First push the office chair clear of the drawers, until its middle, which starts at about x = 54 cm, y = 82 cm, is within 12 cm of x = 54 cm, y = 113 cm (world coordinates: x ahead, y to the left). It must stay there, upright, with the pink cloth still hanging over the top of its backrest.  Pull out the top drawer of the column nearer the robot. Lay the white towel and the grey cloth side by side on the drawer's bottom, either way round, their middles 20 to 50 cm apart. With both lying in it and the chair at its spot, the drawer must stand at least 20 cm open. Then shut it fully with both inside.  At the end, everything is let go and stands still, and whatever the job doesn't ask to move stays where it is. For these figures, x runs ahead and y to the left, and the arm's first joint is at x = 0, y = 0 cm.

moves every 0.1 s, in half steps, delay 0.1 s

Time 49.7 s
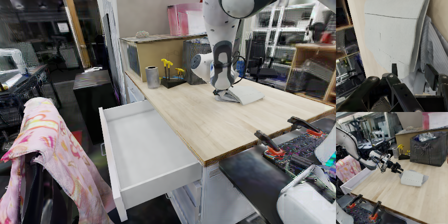C528 R586593482564560548439578484046e552476364

R509510516
R510512517
R508512514
R504512512
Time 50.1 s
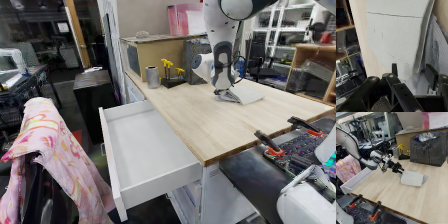C528 R587593484565559548440578485046e552476365

R499512508
R496512505
R496512505
R496512505
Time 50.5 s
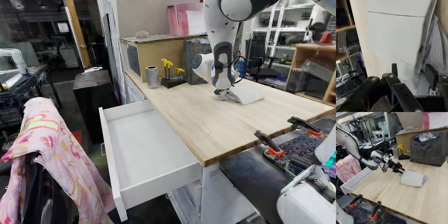C528 R588593484565559548440579485046e553477366

R498512504
R497510502
R498508501
R497506500
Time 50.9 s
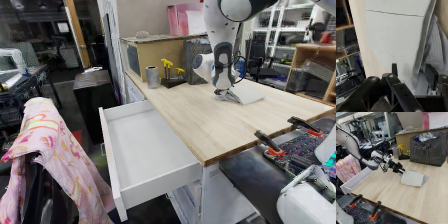C528 R588594485564560548440578483046e553477367

R496504498
R498504497
R498504497
R498502497
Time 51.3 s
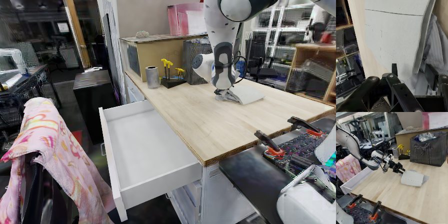C528 R588594485564560548440578483046e553477367

R498502497
hold
hold
hold
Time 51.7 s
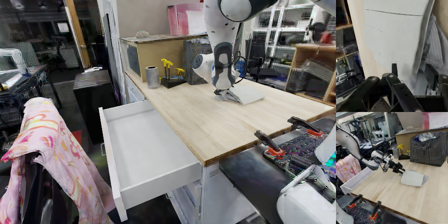C528 R588594485564560548440578483046e553477367

hold
hold
hold
hold
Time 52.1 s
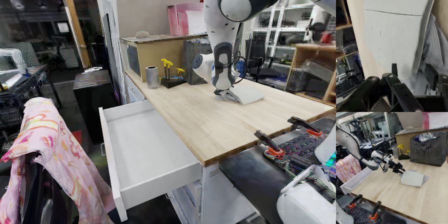C528 R588594485564560548439578483046e553477367

hold
R504498502
R509496506
R509496506
R514496509
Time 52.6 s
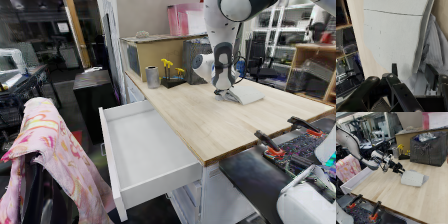C528 R588594485564560548439578483046e553477367

R518496512
R518496512
R522496514
R525496514
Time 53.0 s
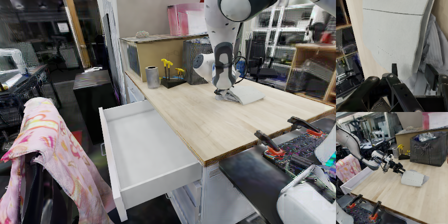C528 R588594486563561548439577483046e553477368

R524496512
R520494510
R517494510
R515494507
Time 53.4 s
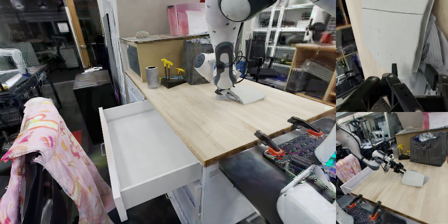C528 R589595486563561548438577483046e554477369

R515494507
R515494507
R512494506
R511494505
R506496505
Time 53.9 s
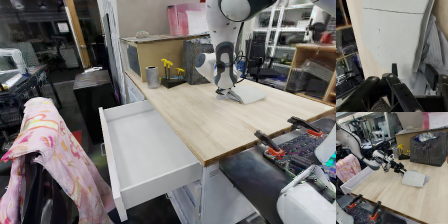C528 R591594487563561547438577483046e554477369

R502496503
R500496503
R500496503
R500496503
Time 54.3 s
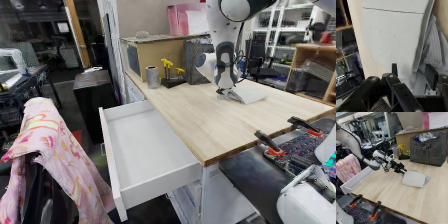C528 R591594487563561547439577482046e554477370

R500496503
R497496502
R497496502
R496496501
R497498500
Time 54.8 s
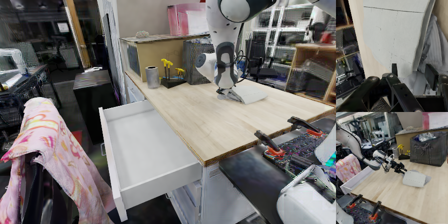C528 R592594487564561548439577482046e554477370

hold
hold
hold
hold
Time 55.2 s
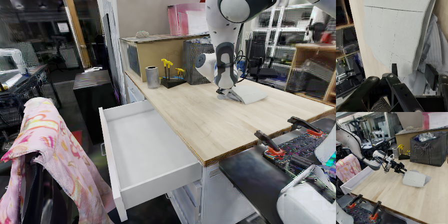C528 R591594487564560548440578482046e554478369

hold
hold
hold
hold
hold
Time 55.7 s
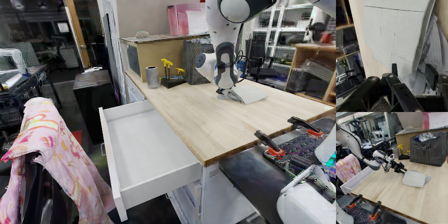C528 R591594487564560548439578483046e554478369

R496478498
R494456495
R501442494491500511500
R509434489479502525500
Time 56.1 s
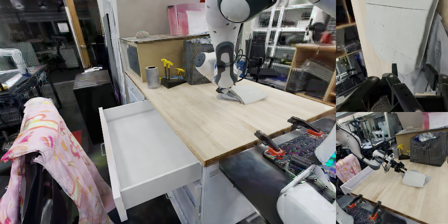C528 R591592489563560549440578483046e555476369

R530436483463500544500
R545440480450500561500
R551454478442500574500
R546460482444498583500
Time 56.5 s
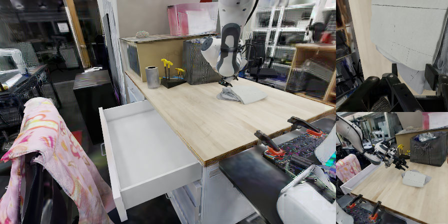C528 R596585490555573539430566475046e567464374

R541466485446494583500
R540476484450492581500
R537488483452492577500
R533498491452492574500
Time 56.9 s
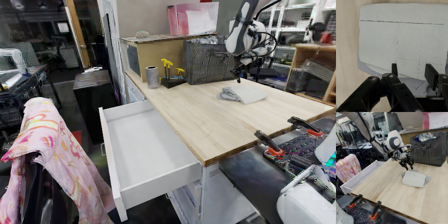C528 R607582489522596515411526464046e597450385

R513500498467492553500
R493500507483492534500
R474504509494492519500
R461506504497494512500
